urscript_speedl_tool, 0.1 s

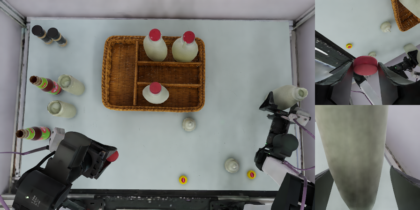R 465 910 121, 33 4 94, 94 0 -33, 84. L -140 716 -66, 22 94 25, 44 -33 84, 38. Camera 1008, 0 99 11, 100 0 0

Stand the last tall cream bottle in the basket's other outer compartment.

speedl(in_tool([-0.020, 0.001, 0.000, -0.07, -0.07, 0.02]), a=5) # right
rq_move(13) # right
speedl(in_tool([0.000, 0.000, 0.000, 0.00, 0.00, 0.00]), a=5) # left
rq_move(177) # left
